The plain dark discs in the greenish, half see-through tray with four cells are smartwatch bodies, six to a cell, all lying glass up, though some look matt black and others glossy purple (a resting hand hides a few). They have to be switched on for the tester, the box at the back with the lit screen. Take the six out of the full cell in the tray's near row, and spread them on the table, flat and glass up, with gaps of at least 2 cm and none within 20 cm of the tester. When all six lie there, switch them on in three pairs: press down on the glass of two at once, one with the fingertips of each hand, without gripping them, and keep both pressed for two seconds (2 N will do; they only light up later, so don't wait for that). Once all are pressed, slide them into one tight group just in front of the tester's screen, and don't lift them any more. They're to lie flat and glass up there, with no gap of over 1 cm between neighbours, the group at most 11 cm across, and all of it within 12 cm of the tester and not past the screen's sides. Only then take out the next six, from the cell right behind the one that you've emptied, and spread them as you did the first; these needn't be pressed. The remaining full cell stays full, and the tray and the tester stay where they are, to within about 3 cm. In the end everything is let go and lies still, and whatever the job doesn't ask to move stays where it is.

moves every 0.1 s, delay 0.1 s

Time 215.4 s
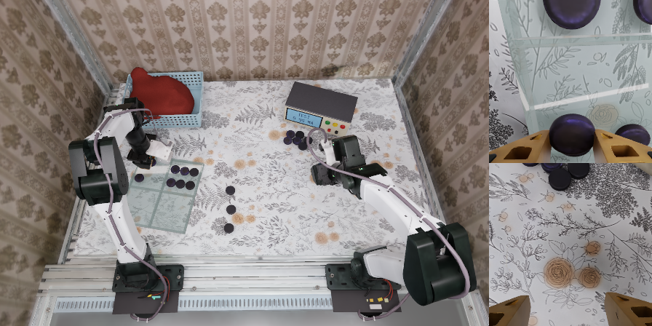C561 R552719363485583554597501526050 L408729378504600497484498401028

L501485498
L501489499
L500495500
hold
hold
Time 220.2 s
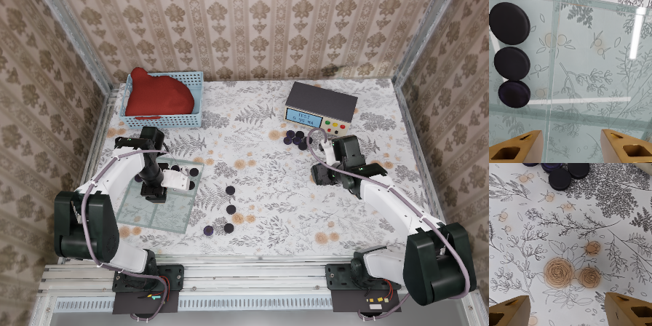C561 R552719363485583554597501526050 L422722348504600501501501400040

L439504545499507501500
L446505539498507501500
L463509524497507500500
L475513514496506500500
L488520503495505500500
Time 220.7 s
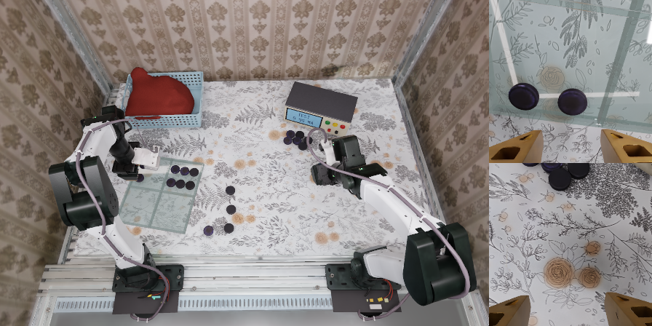C561 R552719363485583554597501526050 L399722366503600503500503400040

L494525500496504500500
L496524500497503500500
L496524501498503500500
L496522500
L496519501
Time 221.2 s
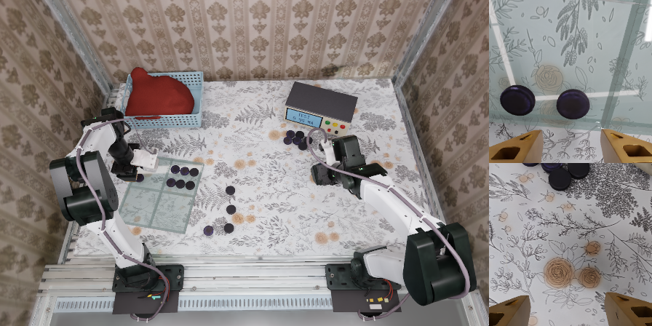C561 R552719363485583554597501526050 L399725366503600501498501400040

L496516500
L496515500
L496515500
L496515500
L496513499
